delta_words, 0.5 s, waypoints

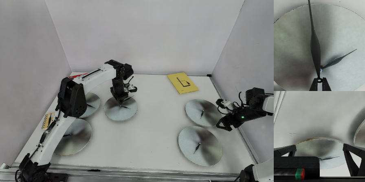R 461 624 431, -23 92 33, -84 -1 -55, 96. L -93 622 566, 1 100 1, 52 1 -86, 9. Camera 691, 0 69 73, 100 -1 0

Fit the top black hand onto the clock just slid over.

R right 2 away 2 tipaway 0 L up 2 tipaway 0 close 9
